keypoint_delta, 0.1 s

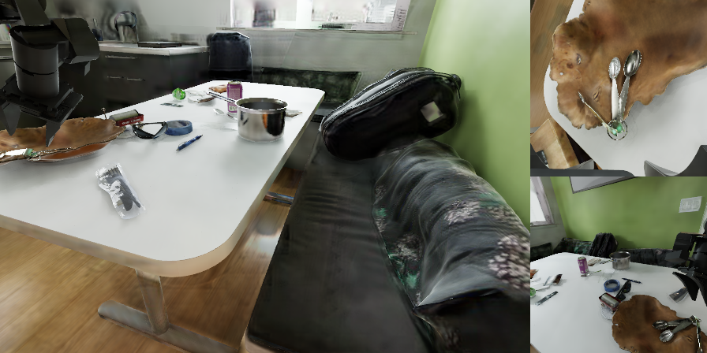R -456 192 482, -48 82 31, 88 44 19, 56. Camera 299, 2 48 87, 100 -4 0

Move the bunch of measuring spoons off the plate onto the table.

R493509500500497502491496500
